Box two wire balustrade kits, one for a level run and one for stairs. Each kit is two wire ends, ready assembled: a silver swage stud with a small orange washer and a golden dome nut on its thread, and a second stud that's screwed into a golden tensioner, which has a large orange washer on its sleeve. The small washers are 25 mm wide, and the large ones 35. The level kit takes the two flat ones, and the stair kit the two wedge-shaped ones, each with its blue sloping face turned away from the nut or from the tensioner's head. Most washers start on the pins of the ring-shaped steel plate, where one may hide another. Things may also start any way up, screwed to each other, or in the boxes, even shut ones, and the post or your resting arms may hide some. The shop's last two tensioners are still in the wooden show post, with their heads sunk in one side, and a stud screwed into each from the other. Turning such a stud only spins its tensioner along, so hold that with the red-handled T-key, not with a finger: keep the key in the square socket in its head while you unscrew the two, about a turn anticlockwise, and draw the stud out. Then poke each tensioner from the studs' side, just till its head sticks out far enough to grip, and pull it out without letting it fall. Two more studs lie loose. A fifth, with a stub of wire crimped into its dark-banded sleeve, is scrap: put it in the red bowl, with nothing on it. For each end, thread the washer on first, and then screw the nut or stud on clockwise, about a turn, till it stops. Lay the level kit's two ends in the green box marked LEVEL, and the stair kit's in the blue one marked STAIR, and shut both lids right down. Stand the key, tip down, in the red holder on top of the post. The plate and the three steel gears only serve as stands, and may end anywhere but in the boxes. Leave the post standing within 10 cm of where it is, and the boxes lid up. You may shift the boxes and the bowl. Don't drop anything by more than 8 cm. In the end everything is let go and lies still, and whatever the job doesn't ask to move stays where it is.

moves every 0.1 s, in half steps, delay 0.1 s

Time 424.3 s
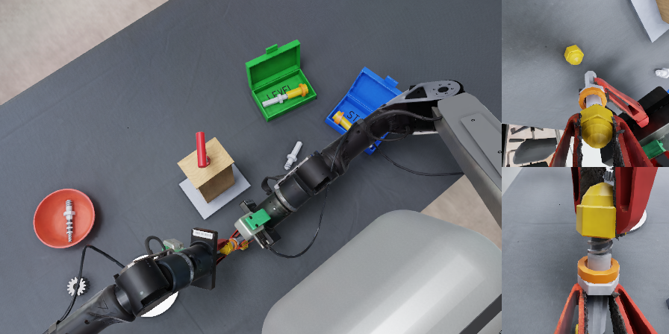C574 R491712265429544446439500580013 L489701263544585529516460590024

R498496499 L502498504548588529490
L500498503548588529490
L500498503545590530490
L500498503545590530490
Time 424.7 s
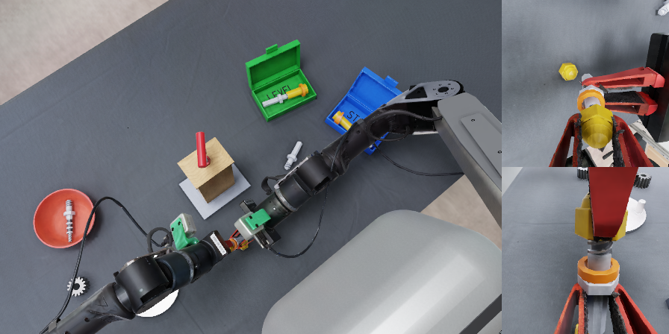C574 R491712265429544446440500580013 L489701264545585529574447541024

L502498504548590529490
L503498502548590529490
L504496501548590529490
L506496502547592531490
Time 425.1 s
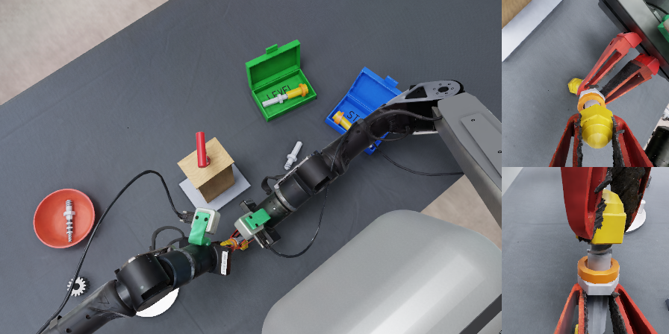C574 R491711265429544446440500580013 L489701264545585528587464467024

L504498501547590531490
L506498502548592529490
L506498499548592529490
L506500499546590528490
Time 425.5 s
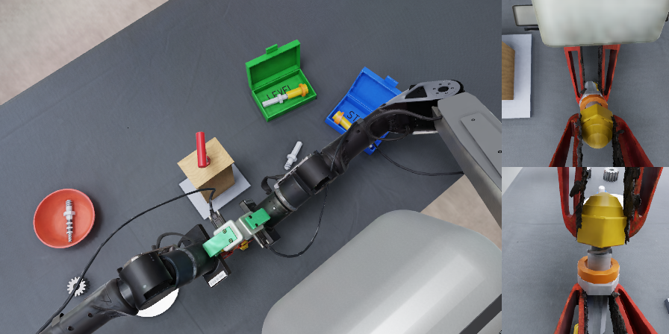C574 R491711265429544446439500580013 L489701264544586527541508409024

L507500498546592528490
L506500499548592529490
L504498498548590529490
L507498498540578523490
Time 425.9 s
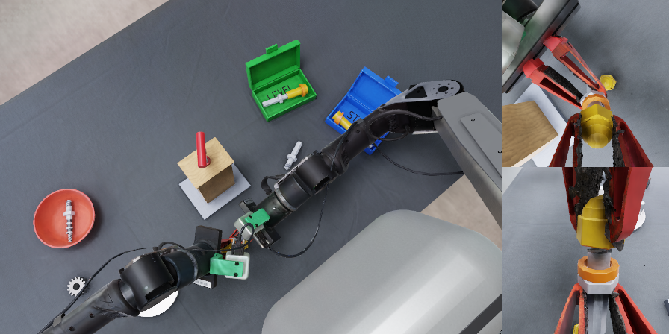C574 R491711265429544446439499579013 L489701264543586527480538410024

L504498498534564518490
L504500498518534509490
L504498498504508501490
L504498498
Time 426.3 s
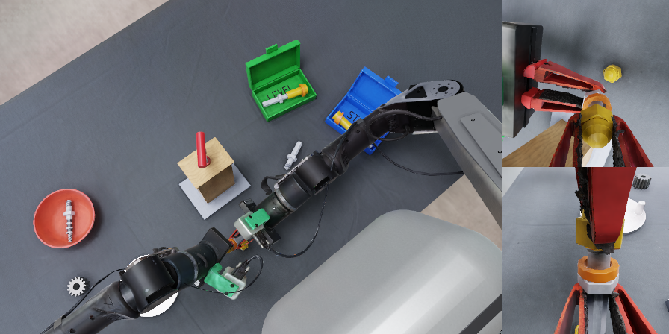C574 R491711265429544446439500580013 L489701264543586527445548432024

L504498498
L504500498
L504498498
L504500498
L503500500
L503500500
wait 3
L503498500500500500525
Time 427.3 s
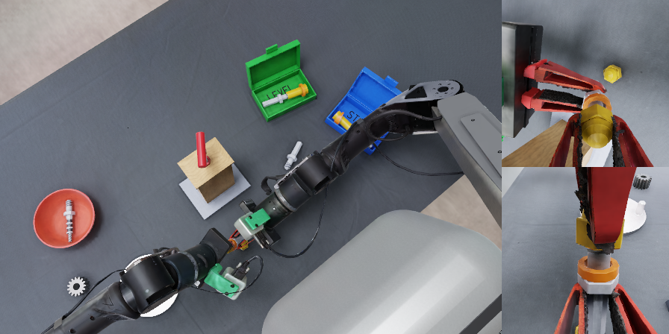C574 R491711264429544446439500580013 L489702264542586527445549432024

L502498501500500500525
L499500502489476491518
R502504504 L493500502477450485500
R502504504 L494500501466428479500
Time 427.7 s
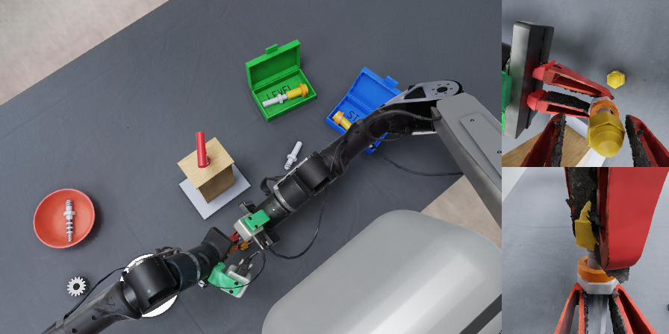C574 R491711264429543445439500579013 L491701264544585528456548424047

R502504504 L494502501461416475500
R502504504 L494502501461414475500
R500504503 L493502500459414474500
R500502503 L493500500459414474500
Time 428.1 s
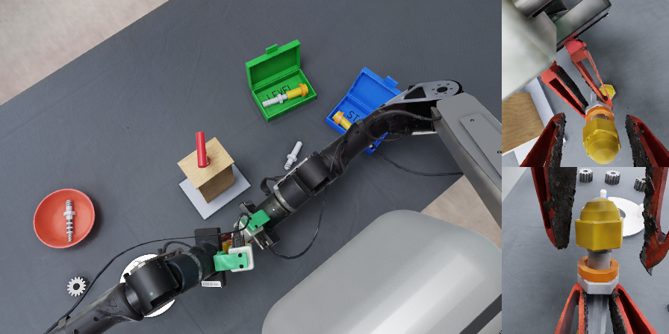C574 R491711264429543445439500579013 L491701265544585530519524405047

L494500501459414474500
L494500501459414474500
L493500502461414475500
L492500501461414475500
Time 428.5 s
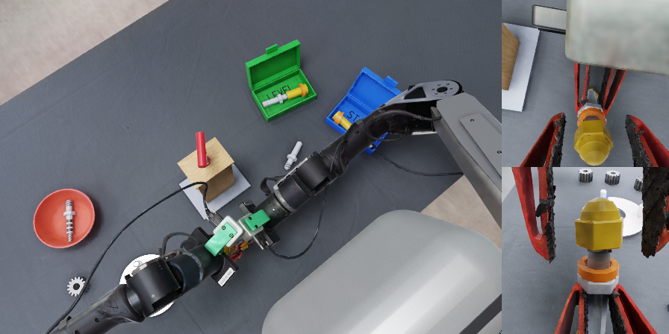C574 R491711264429543445439500579013 L491701265542585532575487435047

L492500501459414474500
L490500503458412476500
L489502504458412476500
L489500504459412474500
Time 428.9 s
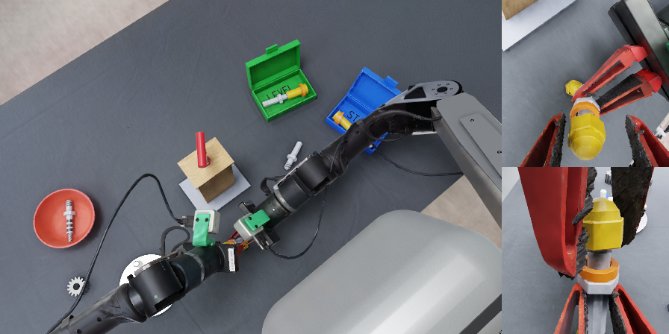C574 R491711264429543445439500579013 L491701264540586532591458501047

L489500501459412474500
L489498501465426480500
L490498503471438485500
L489498504485466493500
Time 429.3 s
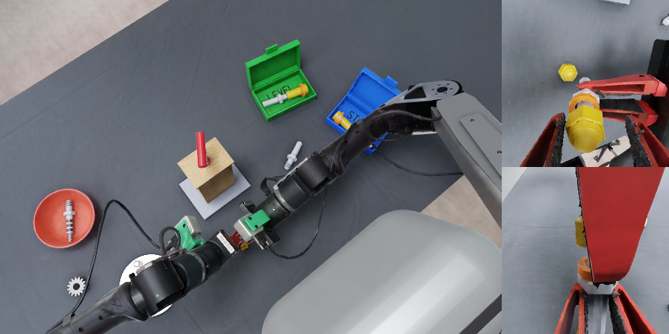C574 R491711264429543445439500579013 L491702264538587531562451561047

L489498504497492500500
L489500504
L488500503
L488500503
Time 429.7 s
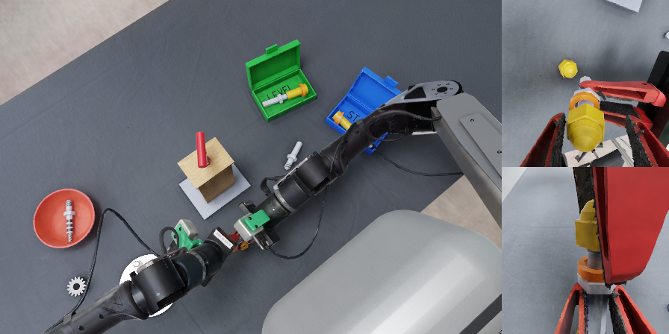C574 R491711264429543445439500579013 L491702264538587530556452568047

L489498501
L492498504
L496498502
hold
hold
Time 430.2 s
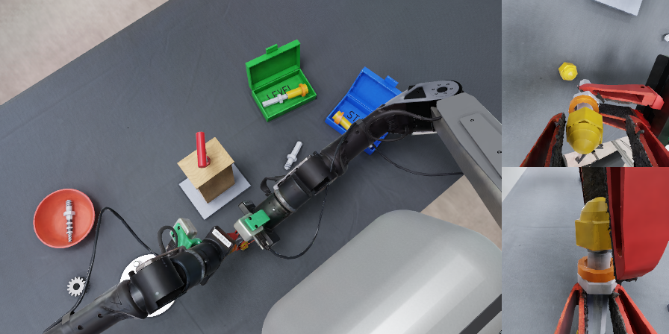C574 R491711264429543445439500579013 L490701265537588531556452568047

hold
L496500495
L496500489503500500500
L496500489506500499500
L494502488
L497504490
L504502495
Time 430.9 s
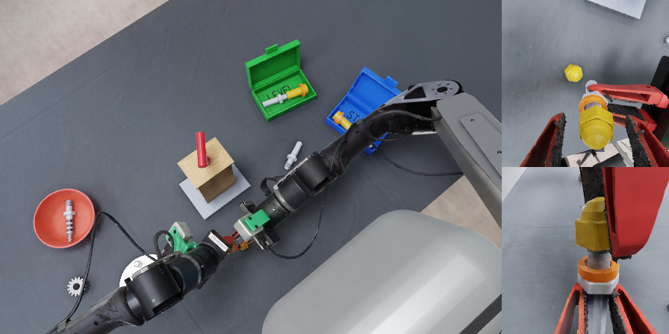C574 R491711264428543445439500579013 L488701263536588532556452568047

L505502496501500498463
L504502498501500498463
L504502498501500498476
L502502497501500498487
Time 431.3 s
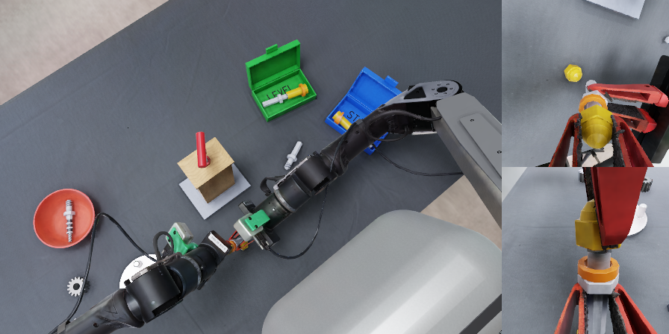C574 R491711264429543445439500579013 L488701263536587533556451567024

L502502497500500500487
L501502498500500500487
L502502501511526509490
L502502501521552519490
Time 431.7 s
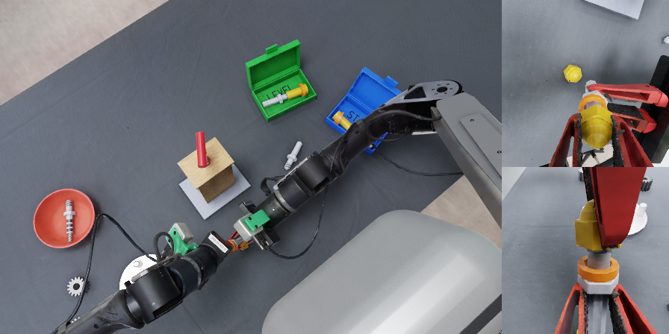C574 R491711264429544445439500579013 L488701263536587534559451563024

L503502500529572528490
L506500499536586532490
L503500500537590534490
L502502501539590535490
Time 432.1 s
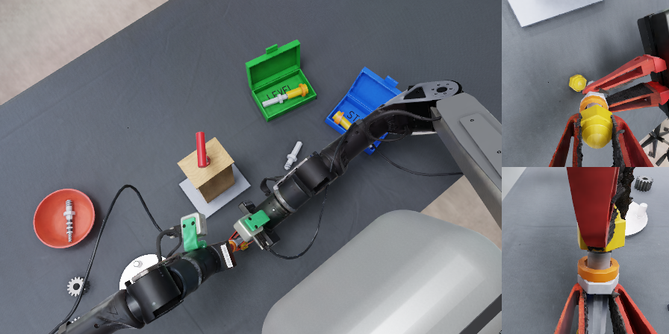C574 R491711264429544445439500579013 L488701263537587534590458510024

L503502500539592535490
L501502498539592535490
L503502500537590534490
L502502501539590535490
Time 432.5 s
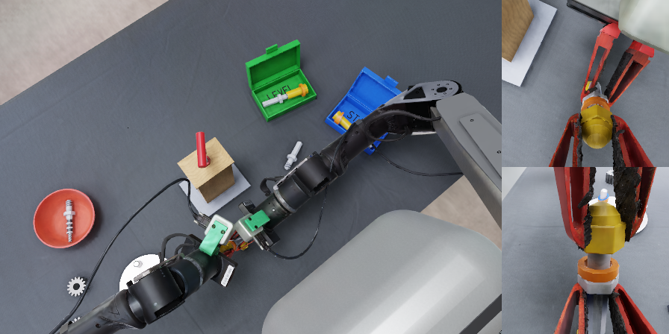C574 R490711264429544445439499579013 L489701263537586534580489440024

L500502500539590535490
L501500498538590536490
L500502500536590535490
L498502499536590535490
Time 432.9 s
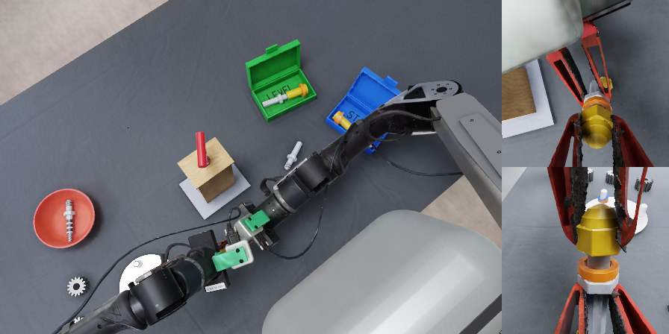C574 R490711264429543445439499579013 L489702263537587533514530406024

L497502500539590535490
L498502499540592536490
L501500498534578531490
L504500501529566525490
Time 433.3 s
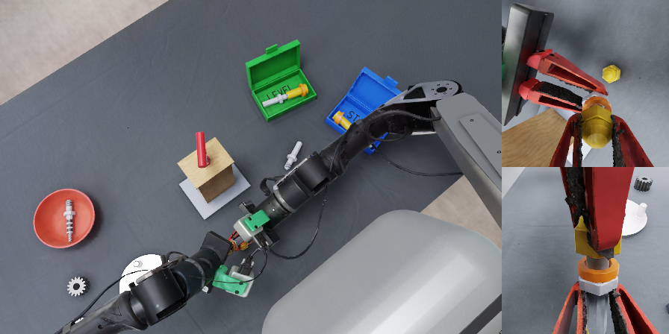C574 R490711264429544445439499579014 L489702263537587533455548425024

L503500502516536512490
L502500501503510502490
hold
hold
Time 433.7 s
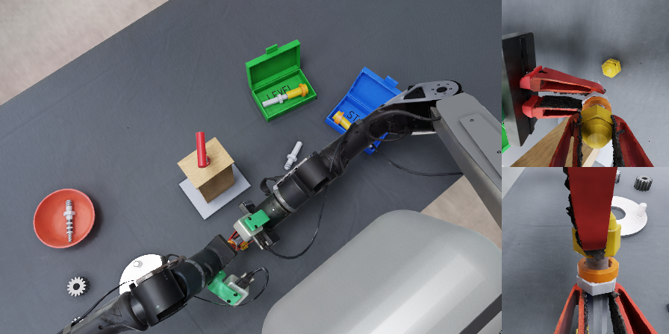C574 R490711264429544445439499579013 L489702263537587533436549441024

hold
hold
L499500502502500501519
L499498502502500501519
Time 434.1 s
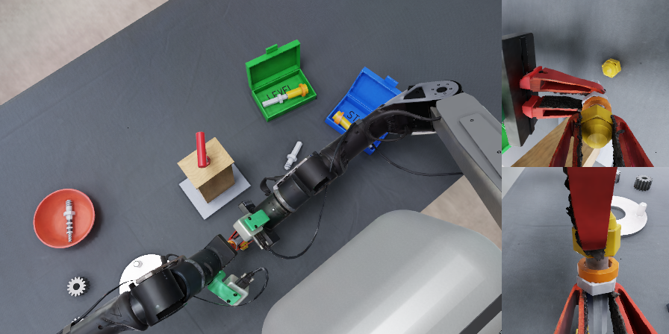C574 R490711264429544445439500579013 L489702263537587533436549441026

L500500500500500500514
hold
hold
hold
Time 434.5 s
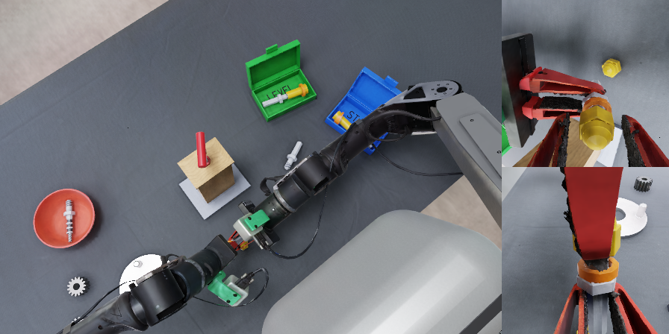C574 R490711264429543445439500579013 L489702263537587533435550442041

hold
L485462486
L468424473
L467438484
L477474500505496504500
L497496500
